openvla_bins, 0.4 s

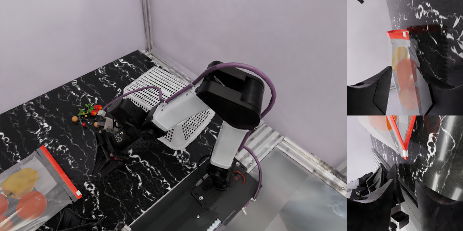R -219 162 657, -78 60 16, 39 27 88, 34. L -273 273 594, -24 -51 82, 7 84 54, 40. Camera 698, 0 -64 -77

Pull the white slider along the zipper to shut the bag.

122 142 134 122 125 127 97 128 128 128 129 128 128 118
